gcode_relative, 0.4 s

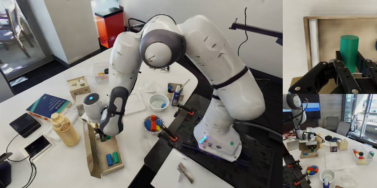R 474 301 80, 0 1 -100, -84 54 1, 29. Camera 34 516 904, 42 -55 -72, -80 -61 0

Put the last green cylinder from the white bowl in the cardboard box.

G91 G1 X-0.4 Y0.5 Z0.2 A0.0 B0.0 C0.0 S0.3
